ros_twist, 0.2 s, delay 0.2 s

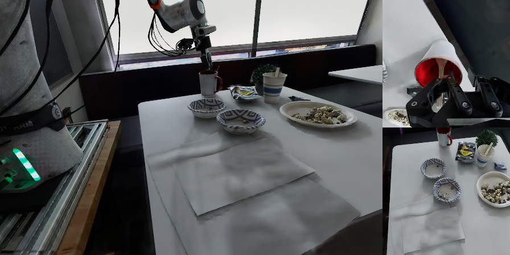R 533 515 98, 20 -14 -97, 43 90 -5, 36. Camera 277 -408 287, 14 88 -46, 98 -18 -6

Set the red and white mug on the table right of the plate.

twist: {linear: {x: 0.000, y: 0.000, z: 0.000}, angular: {x: 0.00, y: 0.00, z: 0.00}}
gripper: {position: 0.036}
